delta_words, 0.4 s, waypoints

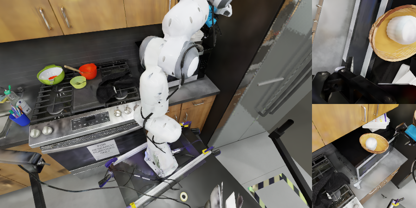R 253 378 922, -26 91 33, -56 -42 71, 89. Camera 1039, 0 74 68, 100 0 0

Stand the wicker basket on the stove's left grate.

R left 6 down 22 away 8 ccw 1 close 10
